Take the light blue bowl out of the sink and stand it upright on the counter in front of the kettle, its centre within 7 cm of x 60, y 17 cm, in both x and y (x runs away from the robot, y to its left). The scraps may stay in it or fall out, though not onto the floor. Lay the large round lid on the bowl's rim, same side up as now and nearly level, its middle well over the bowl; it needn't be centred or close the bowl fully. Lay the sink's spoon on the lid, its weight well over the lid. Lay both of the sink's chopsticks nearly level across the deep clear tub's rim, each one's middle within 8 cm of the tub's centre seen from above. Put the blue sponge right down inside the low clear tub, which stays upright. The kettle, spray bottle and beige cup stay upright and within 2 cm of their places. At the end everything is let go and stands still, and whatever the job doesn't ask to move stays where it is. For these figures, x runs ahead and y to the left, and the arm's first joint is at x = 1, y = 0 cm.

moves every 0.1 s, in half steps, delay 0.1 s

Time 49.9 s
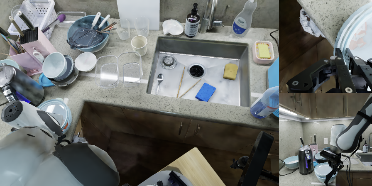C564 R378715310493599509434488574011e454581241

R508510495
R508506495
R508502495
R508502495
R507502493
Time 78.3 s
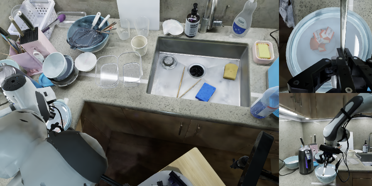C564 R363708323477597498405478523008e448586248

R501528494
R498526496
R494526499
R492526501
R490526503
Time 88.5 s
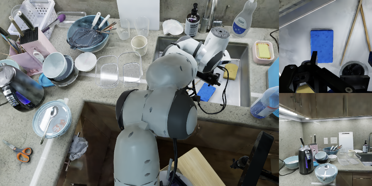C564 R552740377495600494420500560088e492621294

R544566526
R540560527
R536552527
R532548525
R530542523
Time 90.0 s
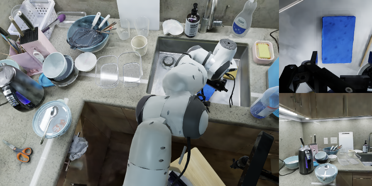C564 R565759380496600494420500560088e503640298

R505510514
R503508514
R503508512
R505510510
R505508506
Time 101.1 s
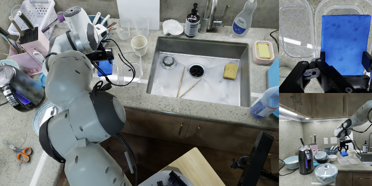C564 R427712396510599499401510496064e448613284

R483510516
R483510516504498496490
R483508516
R481508518504498496490
R484504519
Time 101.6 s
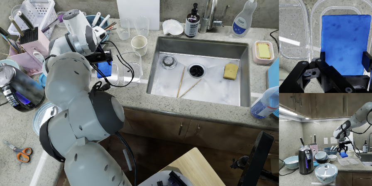C564 R425715396511599498401511495064e447615285

R488500521
R490498521
R492496519
R493496517
R497498510
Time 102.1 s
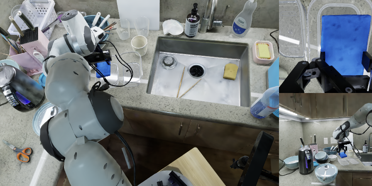C564 R424716398512599499401512494064e446617286

R500498504
hold
R504498498
R504498496
R502498496
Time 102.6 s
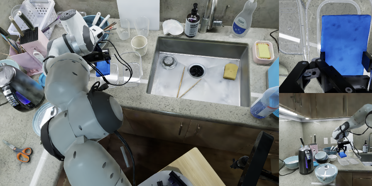C564 R423716399513599500401513495064e445618286

R502500496
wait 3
R502518500
R506538501
R508554501
R508562503
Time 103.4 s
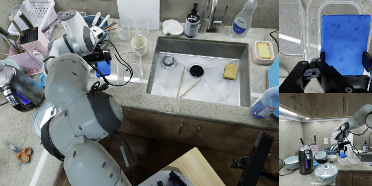C564 R424718398513599499401513494064e445619287

R506556505
R505546506
R505536506503502506490
R503524506503502506490
R502522504503502506490
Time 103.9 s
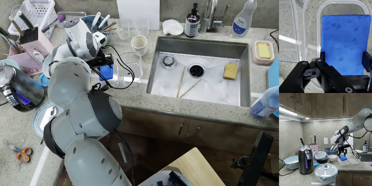C564 R425726398515599499401515494064e444622288

R502522504503502506490
R502522504503502508490
R502522502503502508490
R502522502503502508490
R500522500503502508490
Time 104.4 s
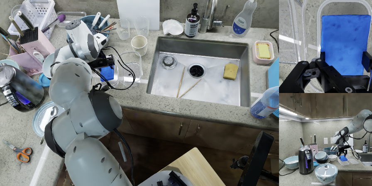C564 R426729399515599499401515494064e444624289

R498522500501502508490
R498518500501502508490
R496514500501502508490
R496512502501502508490
R496508502503502508490
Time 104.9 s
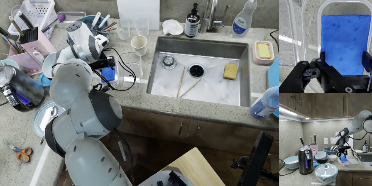C564 R426731398516599499401516494064e444624289

R496508502503502508490
R496508502503502508490
R496508498501502508490
R494506497499500508490
R494502497499500506490
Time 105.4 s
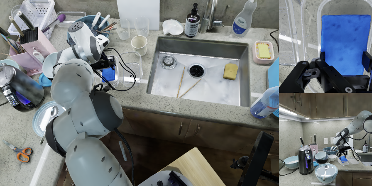C564 R427732399514599500401514495064e444624289

R494498497
R496496496
R498496496
R500496496
R500496498
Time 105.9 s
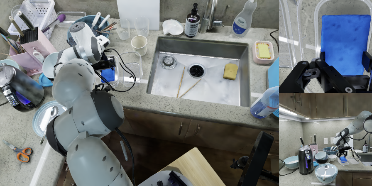C564 R426732399512599500401512496064e445624290

R502496498
R502496498
hold
hold
hold
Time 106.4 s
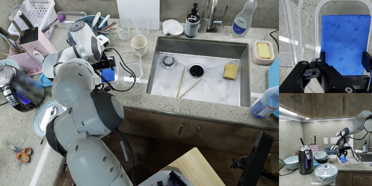C564 R426732399512599500401512495064e445624289

hold
hold
R500500500500500500516
R500500500500500500516
R500500500500500500516
R500500500500500500512
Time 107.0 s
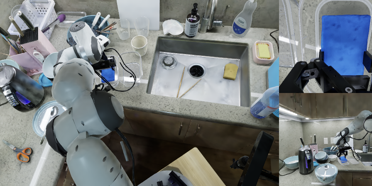C564 R426732399512599500401512495074e445624289

hold
hold
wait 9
R496474500
R494448499
R504412496500504500500
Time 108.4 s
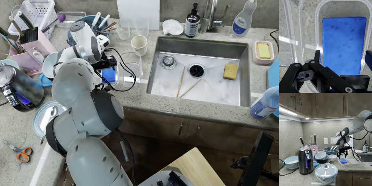C564 R426731399512599500401512495079e445623289

R515386491498508500500
R541394486496518500500
R565414482496528502500
R580444479496540504500
R588466476494546505500
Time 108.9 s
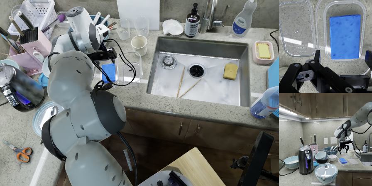C564 R430713399509600499400509502079e448615286

R592480474494548505460
R590484474495546506460
R590486474495542506460
R590486474494540505464
R590488474496538504479
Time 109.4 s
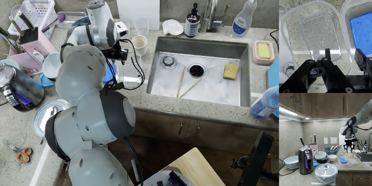C564 R448709395504600494404505527043e455608283

R588488476496536504488
R588492476496534504500
R588494478496532504500
R588496478496534504500
R589498480496538504500
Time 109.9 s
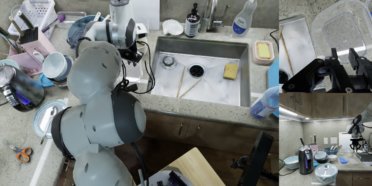C564 R466707391499600492411503545027e461604282

R587504480496542504500
R587508482496546504500
R585518483496546504500
R585524485497546506500
R583532487498538504500
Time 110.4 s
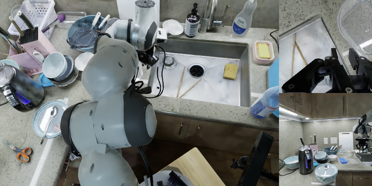C564 R483709387492599490424501565027e467602282

R584538491498530502500
R580546493500520498500
R578554497500512496500
R576564499502506496500
R576570501
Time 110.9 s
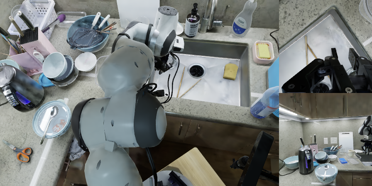C564 R497715383488599490435500576027e472603283

R577574503
R575576504
R571578504
R569580506
R565582506
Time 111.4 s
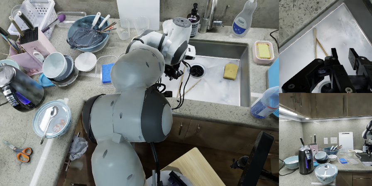C564 R511728380488599490435500576027e476608287

R563582509
R561584511
R559582513
R544562518
R540558523
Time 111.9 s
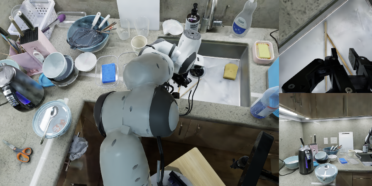C564 R521741376488599490435500576027e480614292

R536552525
R536550525
R532544523
R530540521
R526536522
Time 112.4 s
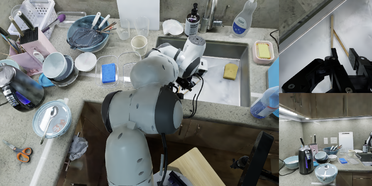C564 R526749376489599490435500576027e483619295

R522532522
R520530522
R520530522
R520530522
R520532522
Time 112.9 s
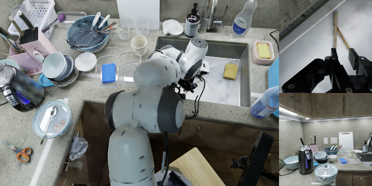C564 R529752376489599490435500576027e484622296

R518528523
R514522523
R512518523
R510514523
R508514521
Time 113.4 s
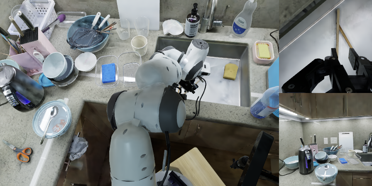C564 R530754376489599490435500576027e485624297

R508514521
R508514519
R507512513
R505506508
hold
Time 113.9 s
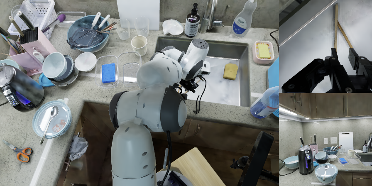C564 R531756378489599491435500576027e486626297

hold
R498494498
R498494496
R498496496
R498496496
R498496496
R498496496
R498496496
R498496496
R498496496
R498496496
R497496494
R497498494
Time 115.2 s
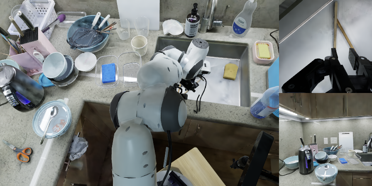C564 R532756379490599491435500576027e486627298

R497498494
R497500494
R497500494
R498500496
hold
hold
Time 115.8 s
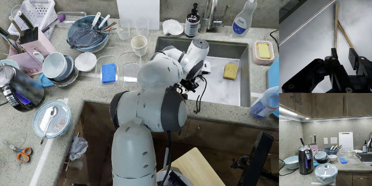C564 R532756378489599491435500576027e486627298

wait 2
R506518503
R515536509
R521554512
R530570519
R534578525
R535578531
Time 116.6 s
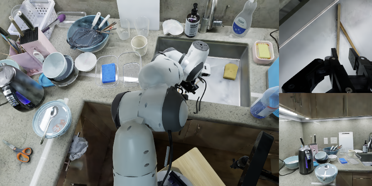C564 R532760377488599490435500576027e487629298

R529566532
R523556530
R517548529
R514536527
R514534525
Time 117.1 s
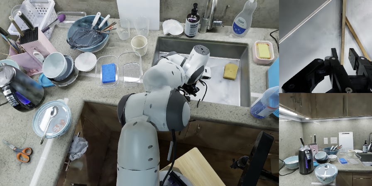C564 R534769378488599489436501577027e490636300

R516534525
R516534523
R516534523
R516536521
R514536521
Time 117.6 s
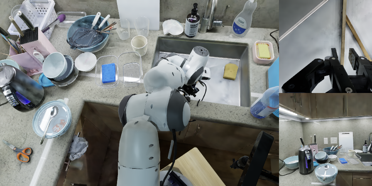C564 R534771378489599489436501576027e490638301

R514536521
R514530521
R516526521
R516522521
R514520521
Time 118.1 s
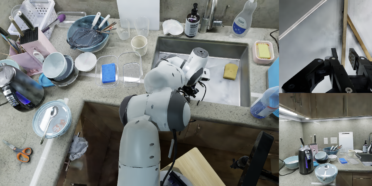C564 R534774378489599489435501576027e491640301

R514520521
R514520521
R512520517
R509514513
R505508508
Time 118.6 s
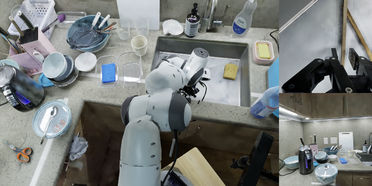C564 R535775380489599491436500576027e491642302

R501500506
R498496502
R498494500
R498494496
R497496494
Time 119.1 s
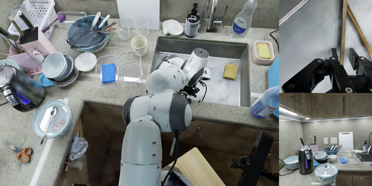C564 R536777381490599491435500576027e492644302

R497496494
R497496494
R497496494
R497496494
R497496494
R497496494
R497496494
R497496494
R497496494
R498496496
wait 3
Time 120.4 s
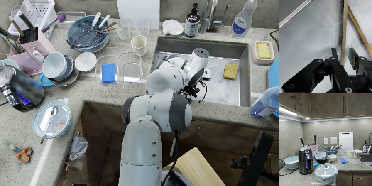C564 R536776381489599491435500576027e492644302

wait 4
R500506500
R502510500
R502514500
R502518502
R502522502
R504526504
R506524503500498498473
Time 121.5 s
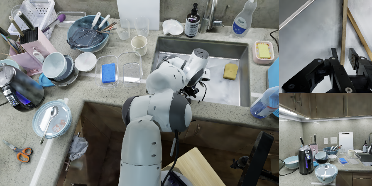C564 R535777380489599491435500576027e492644302

R506520505500498498473
R506520505500498498474
R506520505500500498489
R507520507500500498494
R507520507500500498494
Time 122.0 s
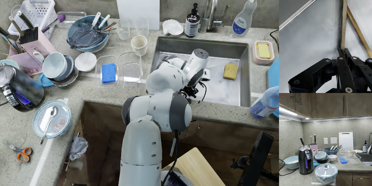C564 R535777380489599490435500576006e492644302

R507520507500500498494
R506520505
R506520505
R506520503
R506520503
